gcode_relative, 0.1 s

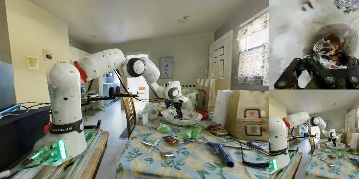R 719 399 32, 20 11 -97, 26 95 16, 63. Camera 273 -485 373, 6 99 -8, 100 -6 -3

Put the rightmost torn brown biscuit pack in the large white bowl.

G91 G1 X-0.3 Y0.6 Z-0.5 A0.0 B0.0 C0.0 S22.4
